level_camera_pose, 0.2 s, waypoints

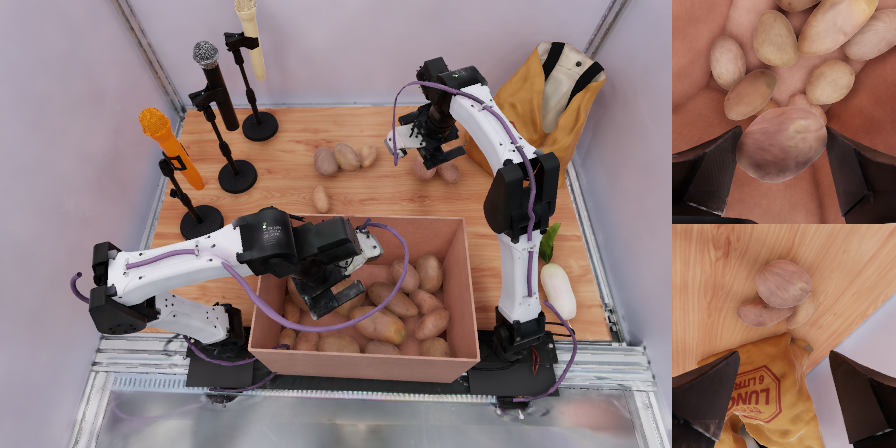R 204 792 649, -11 98 19, -42 -22 88, 91. L -69 739 263, 29 94 16, 44 1 -90, 81. Camera 947, -5 88 48, 100 5 0
R551698412489598519458478588091 L483685316529594516544501410081

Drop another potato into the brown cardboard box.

R551700413489597520458477588091 L483685316529594515544501410091
